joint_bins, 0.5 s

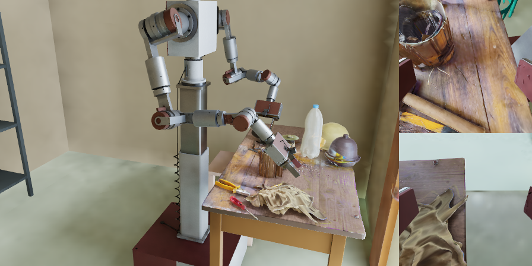R joints 110 -77 -87 -77 17 53 -9, 609 -418 253, 71 1 -70, 1 -100 1, 84. L joints -97 -75 133 -99 -49 71 58, 367 146 220, -9 -63 -77, -99 13 1, 84. Torso joints 364. Base. Camera 682 -1774 884, -32 88 -34, 94 34 0

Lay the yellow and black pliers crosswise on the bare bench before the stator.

128 128 128 128 128 128 128 255 128 128 128 128 128 128 128 255 128 149 131 128
